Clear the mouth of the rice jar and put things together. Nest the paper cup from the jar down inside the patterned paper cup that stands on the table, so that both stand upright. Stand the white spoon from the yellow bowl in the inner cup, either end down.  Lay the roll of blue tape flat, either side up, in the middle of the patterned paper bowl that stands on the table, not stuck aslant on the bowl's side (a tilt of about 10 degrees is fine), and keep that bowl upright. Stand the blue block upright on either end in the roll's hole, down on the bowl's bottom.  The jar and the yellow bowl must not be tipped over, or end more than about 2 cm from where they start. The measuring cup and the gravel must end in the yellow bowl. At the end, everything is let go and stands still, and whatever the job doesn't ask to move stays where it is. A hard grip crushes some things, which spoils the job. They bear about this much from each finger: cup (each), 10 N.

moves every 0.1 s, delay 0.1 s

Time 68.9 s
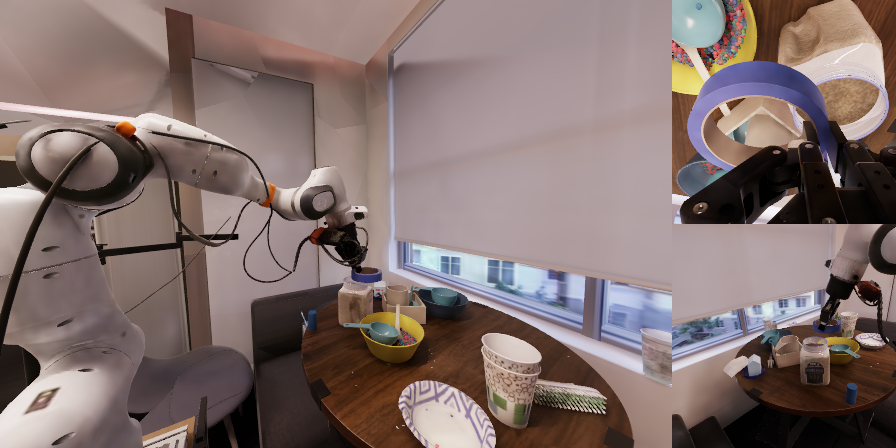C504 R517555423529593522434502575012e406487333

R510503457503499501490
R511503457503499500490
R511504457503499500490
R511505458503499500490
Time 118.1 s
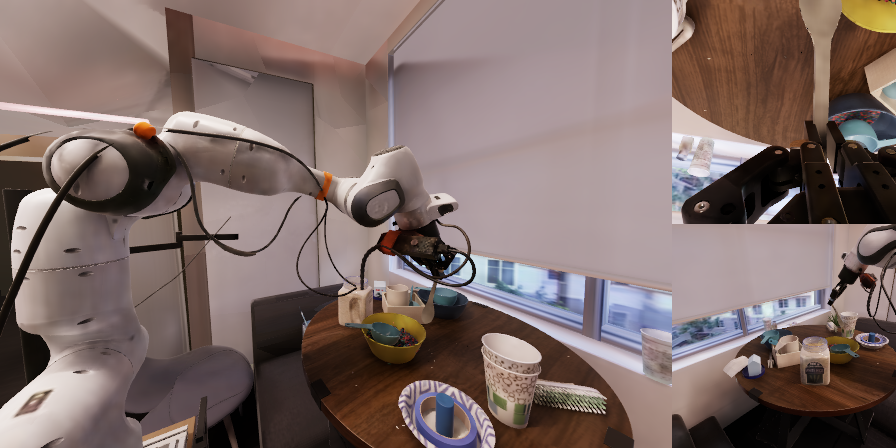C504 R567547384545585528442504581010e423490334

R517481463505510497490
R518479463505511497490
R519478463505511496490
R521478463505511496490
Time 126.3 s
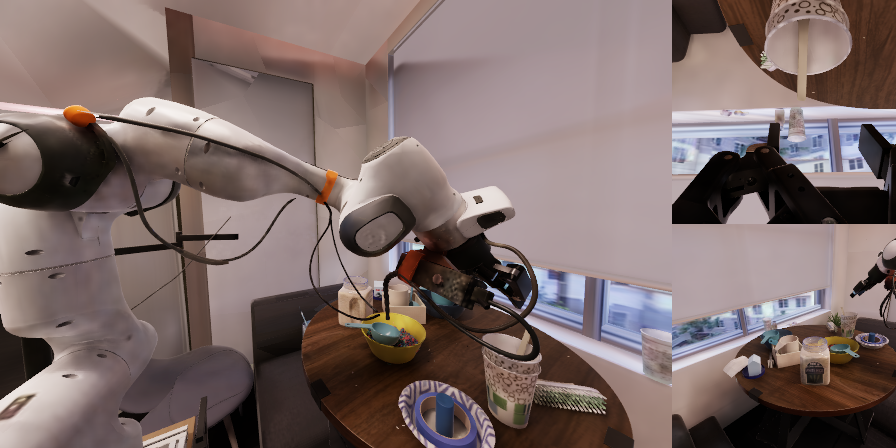C504 R575544344566572522469500595060e417488327

hold
hold
hold
hold
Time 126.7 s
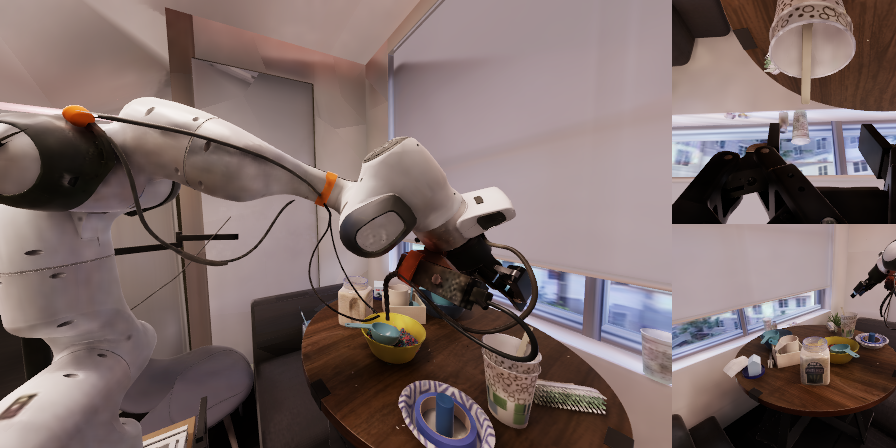C504 R575545344566572521470500595060e417488327

hold
hold
hold
hold
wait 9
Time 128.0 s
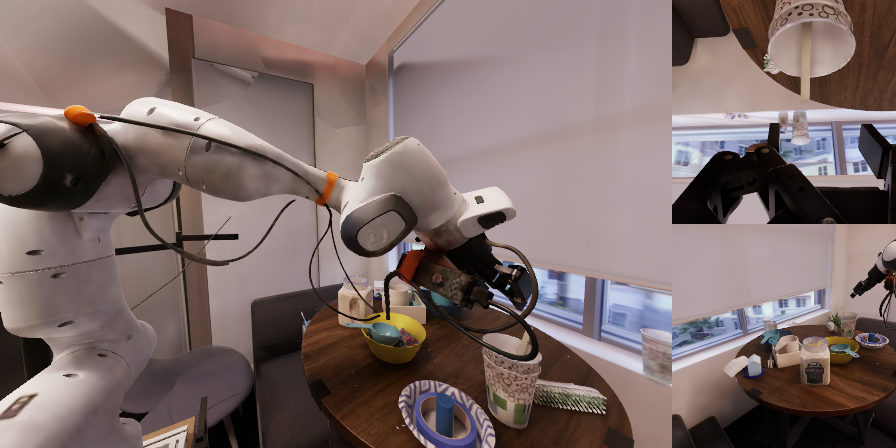C504 R576545344566572521470500595060e417488327

done
